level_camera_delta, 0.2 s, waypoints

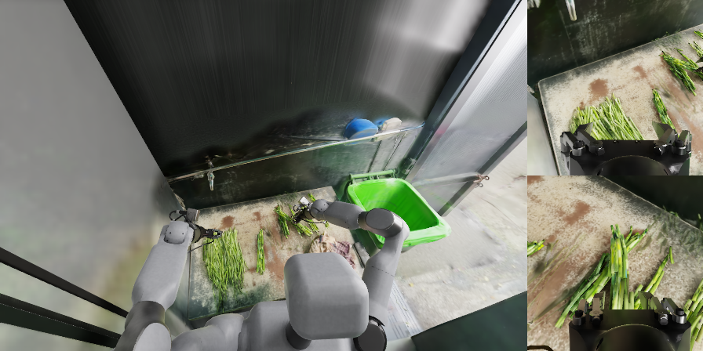R 138 1159 711, -40 86 33, 63 0 78, 50. L -264 878 484, 15 84 52, 97 -3 -23, 88. Camera 1210, -3 73 69, 100 4 0

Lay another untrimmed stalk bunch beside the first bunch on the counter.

R495511502500500500499
